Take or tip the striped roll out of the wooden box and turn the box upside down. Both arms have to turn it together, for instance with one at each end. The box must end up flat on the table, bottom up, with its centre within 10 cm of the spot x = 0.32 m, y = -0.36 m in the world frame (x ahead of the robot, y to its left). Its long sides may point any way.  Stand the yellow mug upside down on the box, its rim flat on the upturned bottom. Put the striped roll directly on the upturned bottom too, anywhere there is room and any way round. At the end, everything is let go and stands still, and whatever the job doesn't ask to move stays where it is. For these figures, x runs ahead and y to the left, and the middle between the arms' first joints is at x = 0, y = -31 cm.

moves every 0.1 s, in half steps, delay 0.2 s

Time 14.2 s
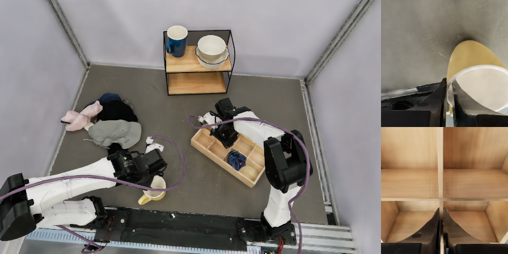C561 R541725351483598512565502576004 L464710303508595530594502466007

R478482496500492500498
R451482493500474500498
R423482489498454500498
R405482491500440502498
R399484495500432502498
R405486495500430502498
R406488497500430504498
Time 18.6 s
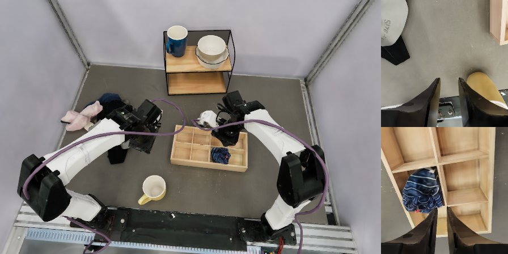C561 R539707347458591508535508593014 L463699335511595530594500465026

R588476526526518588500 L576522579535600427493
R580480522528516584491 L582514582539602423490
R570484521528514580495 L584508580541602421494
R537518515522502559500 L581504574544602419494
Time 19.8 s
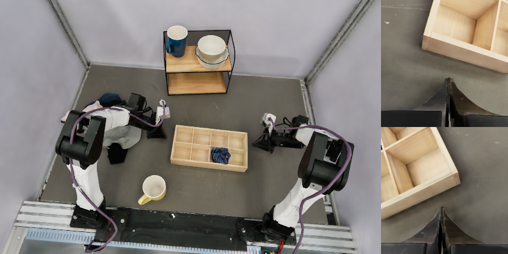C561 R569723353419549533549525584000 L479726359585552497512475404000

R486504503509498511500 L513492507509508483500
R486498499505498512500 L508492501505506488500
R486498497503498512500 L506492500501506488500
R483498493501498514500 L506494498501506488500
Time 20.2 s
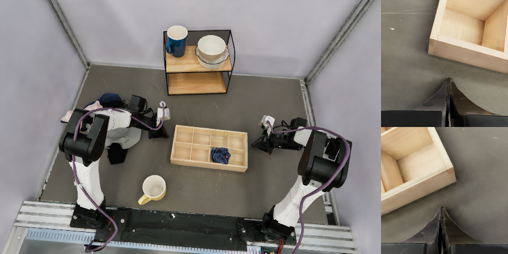C561 R570726355420548535549521584000 L480728361587549498509480403000

R483498493501498514500 L506494498501506490500
R485498493501498512500 L506494498501506490500
R490496495501498508500 L504494498500504494500
R496496498 L502494498
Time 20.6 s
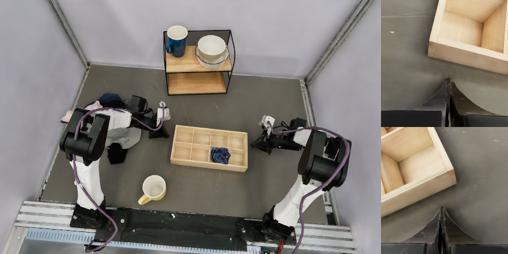C561 R569726355418546535548523585000 L481728361588546497507480402000

R498496498 L500494500
L498494502
L498494502
L498496502
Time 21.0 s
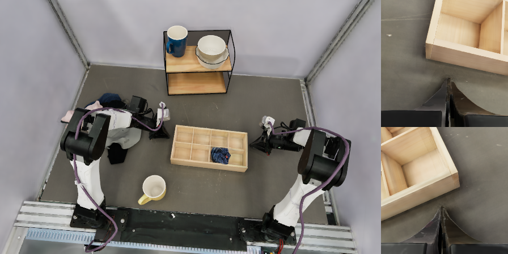C561 R568726354417543535547523585000 L481728361589545496505480402000

L500496502
L500496502
L500496502
L500496504
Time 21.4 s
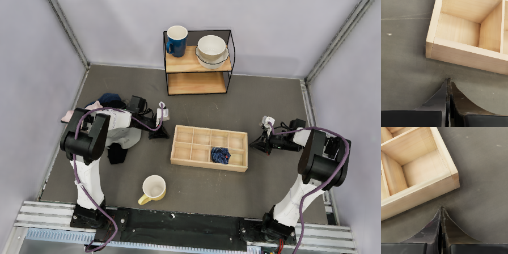C561 R568726354416543534547523585000 L481728361589545496505480402000

L502496504
L502494504
L502496506
L500496504
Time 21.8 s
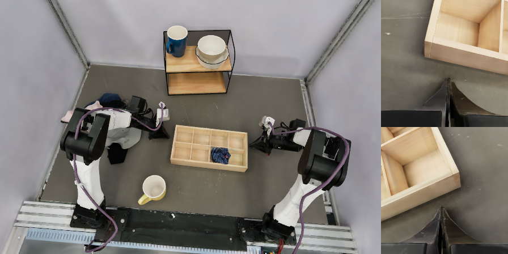C561 R568726354416543534547523585000 L481728361589545495505479402000

L500496504
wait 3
R486502505 L520500499
R472502508 L538500497
R464504507 L546502497
R461502509 L548504499
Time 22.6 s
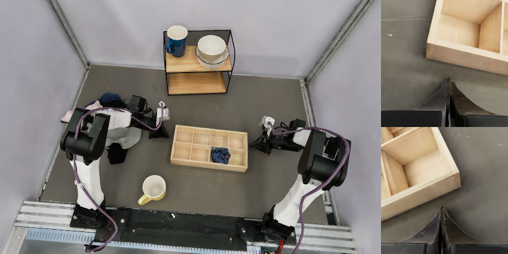C561 R568726354416543534547524585000 L481728361589544496506479402000

R471494510 L538506497504500500500
R478494506502500500500 L526508500504500500500
R480490501500498504500 L522504496504502496500
R474488496501494510500 L525500490504506494500
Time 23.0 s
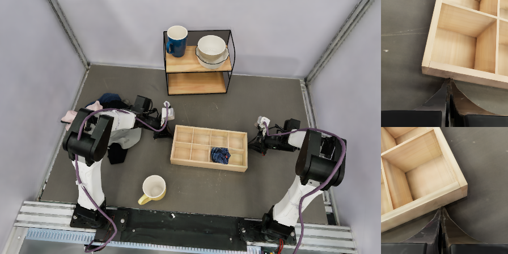C561 R563727354416542534547525585000 L486727360590543495504479402000

R463480491499492516500 L533492484505512488500
R453474485498490522500 L542484477505516484500
R453448487500490524500 L542448477507518483500
R453420491502490524500 L543412479507518481500
R453396489502490524500 L542388477507518481500
R453374493504490524500 L542366477509516481500
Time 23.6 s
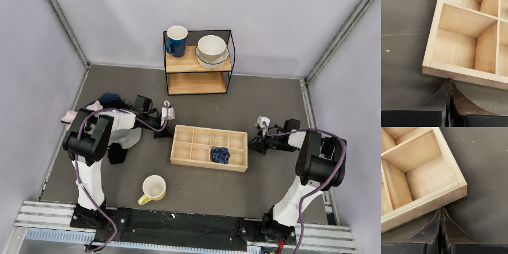C561 R563727354416543534547525584000 L487726361590543495505478403000

R456362495506490524500 L542356475511516481500
R455364491504490524500 L540358471509516481500
R453372481500490524500 L538368465507516483500
R452376473500490524500 L537374459505516484500
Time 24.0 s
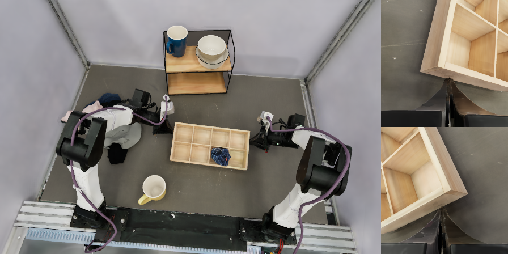C561 R563716354416543535547524585000 L487715361590542495505479402000

R452376469504490524500 L535376453509516483500
R452374469508490524500 L535376451513516483500
R454374469523490520500 L537374451527516482500
R456374471535490520500 L537374453539516481500
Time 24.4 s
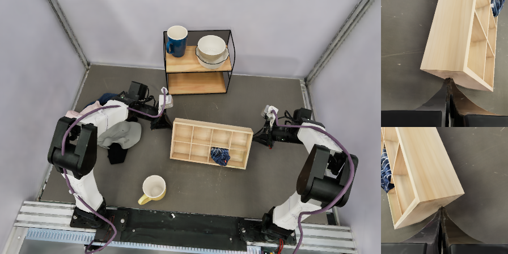C561 R563704352416542534547524585000 L486703359591542495504480402000

R458382473549490519500 L539386453551516478500
R458396471555488518500 L537402451557516480500
R456424471558486520500 L535436453559516480500
R454436477562482520500 L535458461563516482500
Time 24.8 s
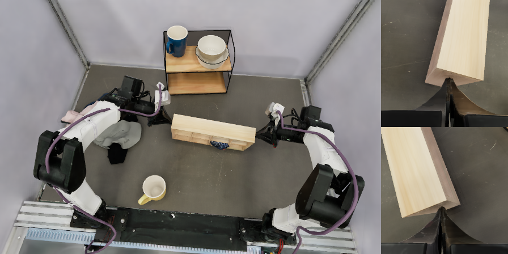C561 R563691349418540540548511587000 L486688357592539501503495400000

R455448485568480519500 L534474474567514481500
R457450489574478519500 L535478480571514481500
R457460491577474517500 L535484486575512481500
R457468493577472515500 L537488487581512480500
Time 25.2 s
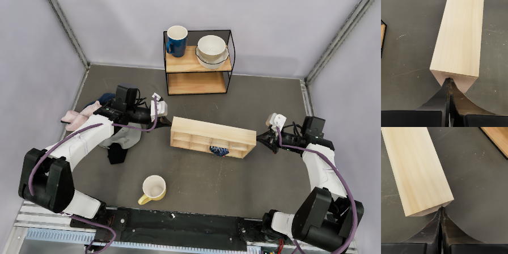C561 R563690346420534549549491587000 L486686352593535507502515401000

R457480491565472515500 L537500487571512481500
R457490487553470514500 L535508488559512482500
R458496475537472515500 L537506481547514483500
R459512463523474514500 L538508469537514485500
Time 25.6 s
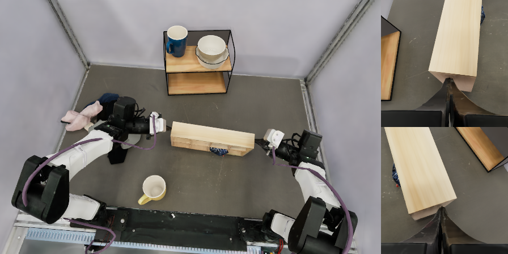C561 R562694346420522556548466581000 L486693352594531515502537407000

R470518466511482513500 L526522476525508490500
R480522473501490510500 L517536485518502497500
R480516477495490510500 L515536485510502499500
R497512486490496507500 L499538492500496504500
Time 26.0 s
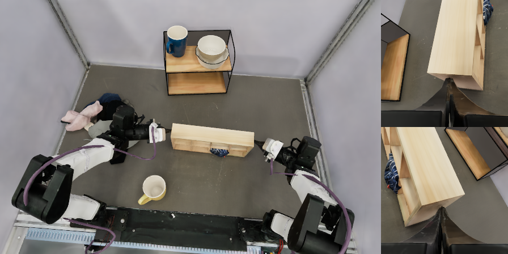C561 R562696345419515557546454576000 L486696352595526519504549413000

R512512493488500503500 L486536499494492506500
R516510497488502503500 L480532501492490507500
R523506508478502502500 L476536506477490510500
R525500516474500502500 L475538510465492511500
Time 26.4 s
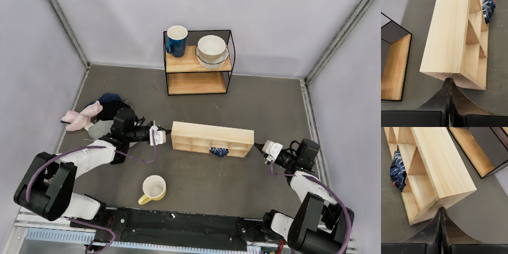C561 R562699343419516557546458578000 L486698353595525520505551414000

R521500517474500502500 L477534512465494509500
R515508511468500502500 L485524515464496507500
R508518505462502503500 L492522507460498507500
R509516509462502503500 L496520504460498507500
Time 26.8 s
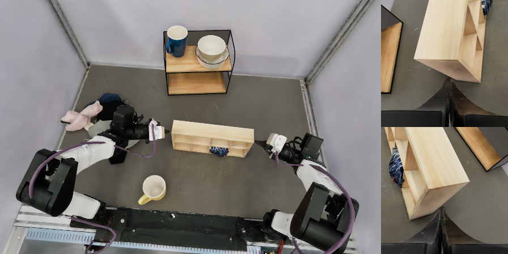C561 R566699346419520555547467582000 L482702354593531519505540409000

R507514514462500501500 L496520506456498507500
R503514512460500501500 L496522504454498505500
R503512512464500501500 L496524502456498505500
R498508506474498500500 L496522496466498504500
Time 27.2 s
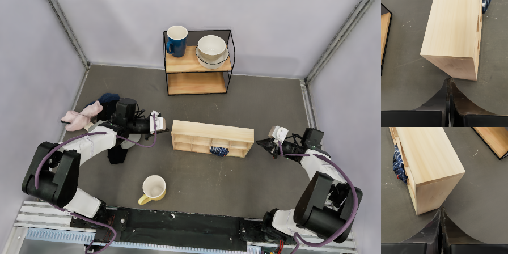C561 R567701347419528551549484586000 L482703356592536514504526403000

R498504502484498499500 L497516488476498504500
R498502500492498497500 L499510488486498501500
R498500504 L500506494492498501500
R499498508
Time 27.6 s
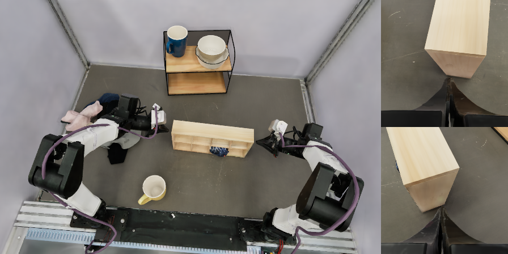C561 R568703347418533547549496587000 L482705356591540509504512401000

R499496510
R501496510
R500498506
R502500504
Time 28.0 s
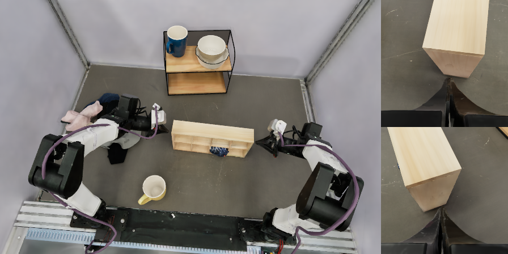C561 R567702347418534546548497588000 L482705356591540508505510401000

hold
hold
hold
hold
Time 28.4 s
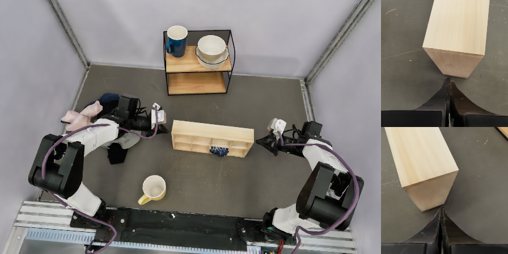C561 R568702348418535546548496588000 L482705356591540508505509401000

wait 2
R498500502486500503500 L502502502486500501500
R498500502472500504500 L502502502472500504500
R496502502460502507500 L504502502460500505500
R496506494450502507500 L502498498452500505500
R493510486444504508500 L499500490448500506500
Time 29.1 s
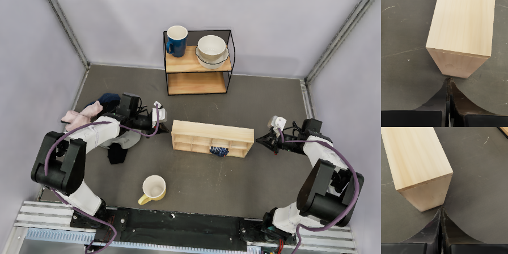C561 R568702350418536544547499588000 L482706357591541506505504400000

R491510483440504508500 L495504484444500506500
R491508481439504510500 L495504482442500506500
R490508479439504510500 L495502480440500506500
R482506479450504507500 L504500478454500505500
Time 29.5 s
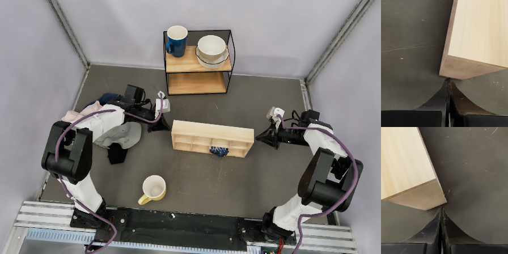C561 R568702352417543536547517587000 L483705358590544498505484401000

R472504478464504507500 L514496473468500502500
R466502478476504504500 L520496471480500501500
R467500486484504503500 L526494476488502499500
R475500488490506505500 L529492478492504497500
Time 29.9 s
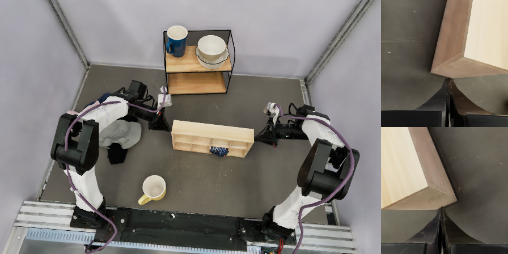C561 R565704351416547527546535582000 L483706358588546491508466406000

R479498487492506507500 L527492482496506496500
R481492483495504510500 L523488484499506492500
R475486482495500514500 L523484482499510488500
R466478476493498521500 L531468478501514484500
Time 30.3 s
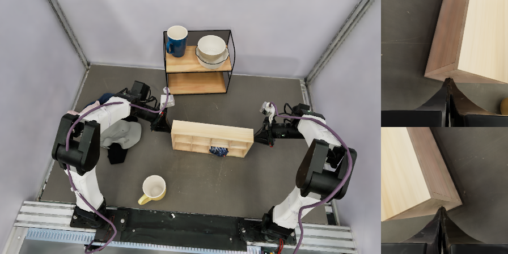C561 R563704351416547526546538580000 L486706356588546489508462408000

R456472475492498527500 L538450471500518478500
R456448477494498528500 L538426471502518476500
R456424477494498530500 L540402471502518476500
R455410459504498528500 L537390455512518473500
R454398443514498527500 L534382439522518472500
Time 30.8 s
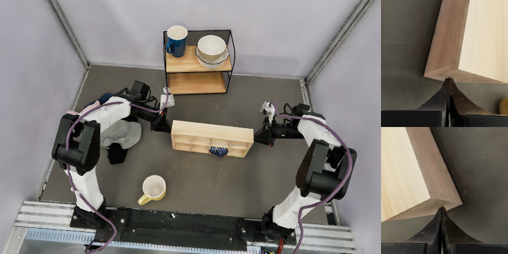C561 R563704351416547526546539580000 L486705355588546488508461408000

R452404419528500526500 L528388412538518471500
R453422397534500526500 L522402390546518471500
R454446393540500527500 L522428388554518472500
R455456407550498529500 L523448404560516474500
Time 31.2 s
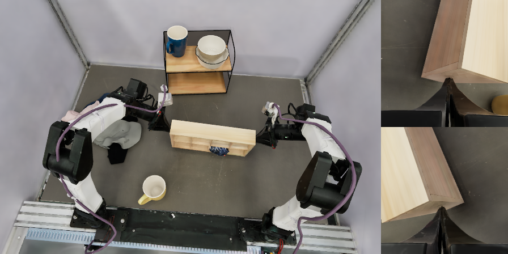C561 R562696345417547529547531583000 L485696350589544491506468405000

R457462433558496528500 L523460434566512475500
R456462451562494528500 L525466456571510477500
R458464473566492527500 L527466480573508477500
R461464483566492527500 L528464494575508477500
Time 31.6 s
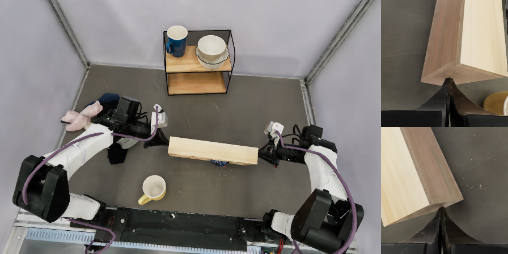C561 R561695331419544539549513586000 L484693335592540496501489401000

R461466487564490530500 L528466500577508477500
R461466489564488530500 L528464502577510477500
R461468489562486530500 L528462502575510479500
R461468487560484528500 L528458502575510479500
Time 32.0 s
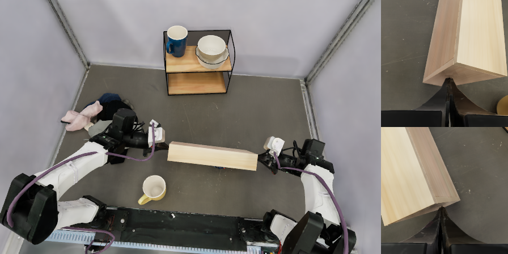C561 R561696329421536549548488587000 L484696333593536506501512401000

R461466485544484529500 L528454502561510480500
R461462485532482530500 L528452500549512483500
R457462511524476528500 L528450532541512483500
R454466535520474527500 L530452558539514483500
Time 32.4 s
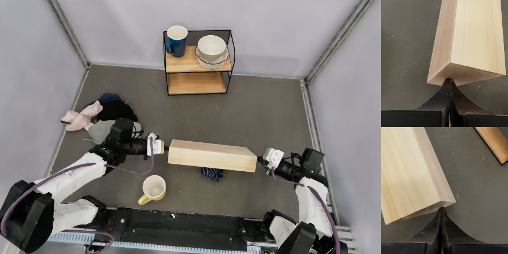C561 R561697330421527556548469582000 L484698334594532513502531405000

R452472529516474527500 L530456552533514486500
R451476538512474525500 L531446568535516484500
R455482545512476521500 L537424572541520479500
R456480533509476519500 L538418561541520479500
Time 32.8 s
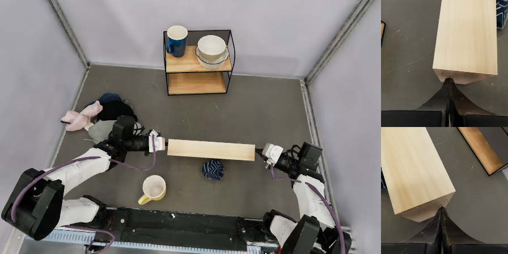C561 R561695337420521556545461580000 L484702341593534516503534406000

R458482537509476515500 L542422559541524479500
R460476535511478513500 L545424545539526477500
R459474541513478511500 L547426547537528477500
R460472525511478509500 L546426529533528478500
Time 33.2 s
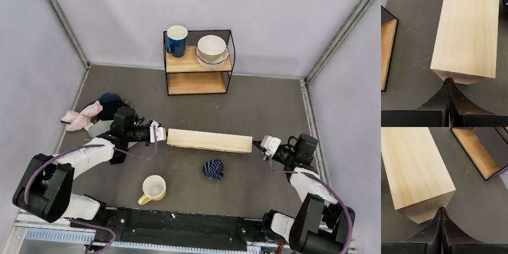C561 R560697346418517555545461580000 L483701352592533520506539408000

R459468519511478509500 L549424517533530480500
R459466513513478509500 L549424509531532480500
R459472513511478509500 L549428509531532480500
R457476509509478509500 L548434505527532480500
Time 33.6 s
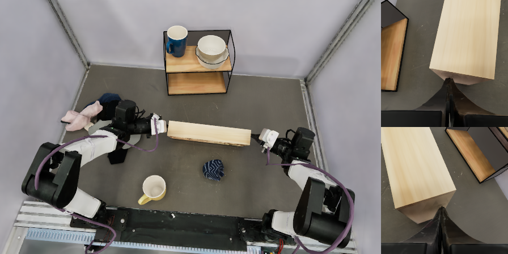C561 R560696353418516555545458579000 L483701361592532522507543410000

R456474505507478510500 L548436497525532480500
R456472503509478507500 L550434495525530480500
R456472503509476507500 L550434495527530480500
R456474501509476507500 L550434493525532480500
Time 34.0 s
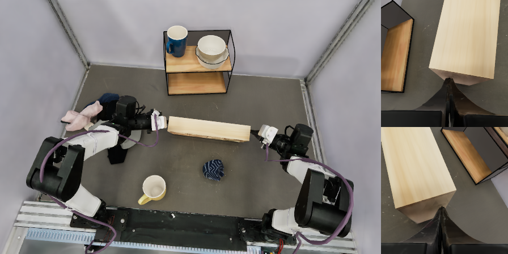C561 R560697357418515555545457578000 L483701365592531523507545411000

R456476497507476508500 L549434491525532480500
R455476489507476508500 L549434485525532480500
R455476483507476510500 L549434479523532482500
R455476481505476510500 L548434477523530482500
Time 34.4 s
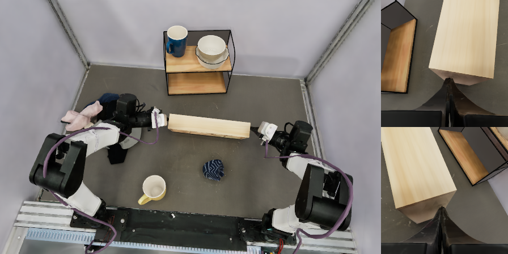C561 R560696361418514555545455578000 L483701368592531523507546412000

R455478481505478510500 L548436475523530482500
R454478479503476510500 L548438475521530482500
R454480479503476510500 L548438475521530482500
R454480477503476508500 L548438475521530482500
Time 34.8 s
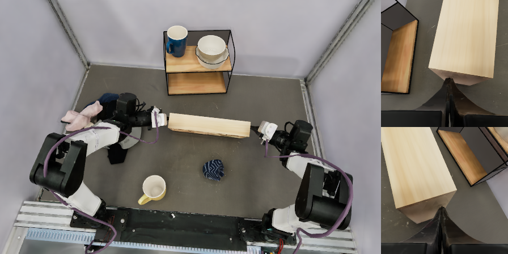C561 R560696361418514556545455577000 L483700368592530523507547412000

R454480477503476508500 L548438475521530482500
R454474503503476508500 L554434496521530482500
R456470527505476508500 L558428520521532482500
R457472547505476508500 L563432540521532482500
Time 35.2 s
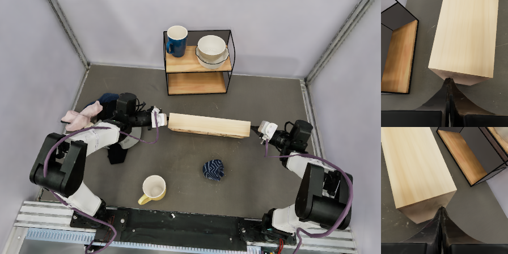C561 R560696361418514556545455577000 L483700369592530523507547412000

R453482549503474510500 L563440542519532483500
R450496528501476510500 L559460514515532485500
R449504510503476510500 L557476488511532485500
R447506484503476508500 L553486462509532485500
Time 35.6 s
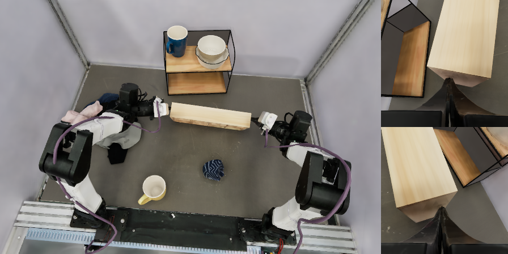C561 R562695371418514556544454577000 L485698380593528525508551414000

R446506472503476508500 L551488450509532485500
R444504452505476508500 L548484435511532485500
R443510434503476510500 L542488415511532485500
R444518414501476510500 L539492397509532485500
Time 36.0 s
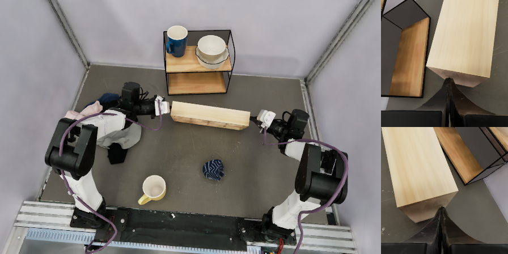C561 R562699374418514556545456578000 L485702382593529525508550413000

R443524398497478510500 L536490387509530487500
R444532392485478513500 L534500383497528490500
R448538393475478514500 L536508387489528493500
R451544403463478517500 L537516397475526494500
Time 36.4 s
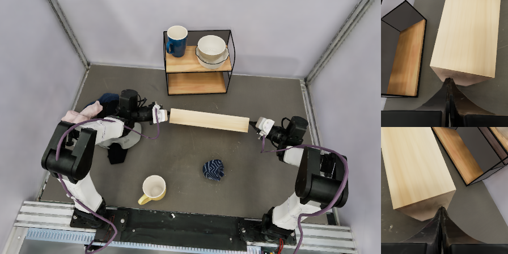C561 R560701368418513556544452576000 L484704376593527524507552415000

R453552407453480519500 L539524403466524494500
R454560411445480522500 L538534407456524495500
R454566415439482522500 L538542411452524497500
R457568425439484522500 L541546421450524498500
